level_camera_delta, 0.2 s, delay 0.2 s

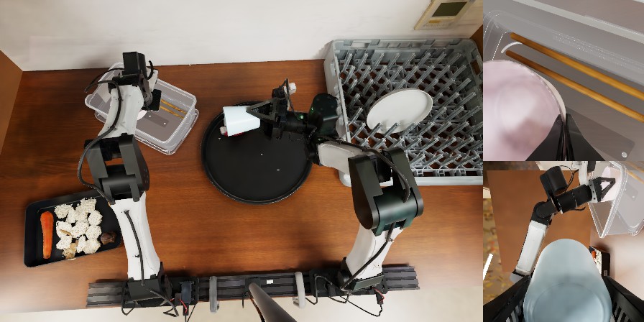R 25 683 391, -99 1 14, 1 100 -1, 63. L -311 837 532, -20 91 38, 97 24 -6, 3. Camera 897, 0 93 36, 100 0 0

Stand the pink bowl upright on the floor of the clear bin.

R497505497499499500459 L498504499499499500497
